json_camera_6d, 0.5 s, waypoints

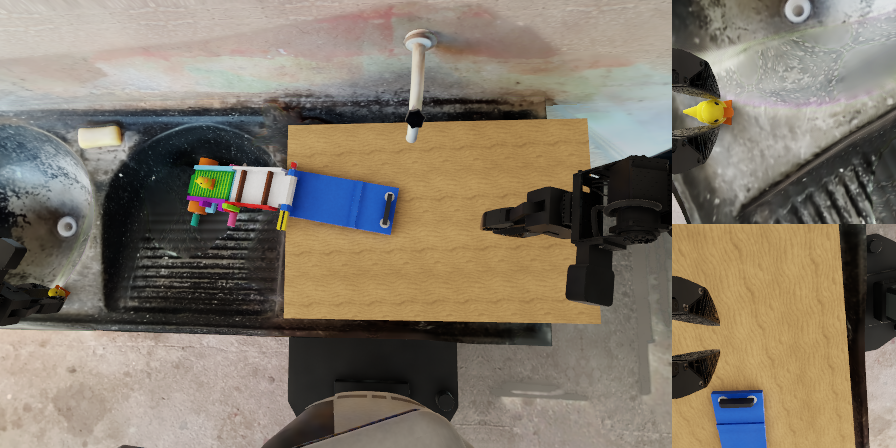R 272 7 713, -33 16 93, -93 -23 -29, 24. L -629 163 917, 9 9 99, 88 46 -12, 26. Camera 890, -9 -12 -99
{"right": {"position": [0.272, 0.007, 0.713], "rotation": [-0.167, 0.961, -0.218, -0.930, -0.227, -0.288], "gripper": 0.024}, "left": {"position": [-0.629, 0.163, 0.917], "rotation": [0.471, -0.881, 0.035, 0.877, 0.464, -0.123], "gripper": 0.026}}

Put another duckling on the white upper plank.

{"right": {"position": [0.272, 0.007, 0.713], "rotation": [-0.167, 0.962, -0.217, -0.930, -0.227, -0.288], "gripper": 0.024}, "left": {"position": [-0.635, 0.155, 0.851], "rotation": [0.471, -0.881, 0.035, 0.877, 0.464, -0.121], "gripper": 0.000}}
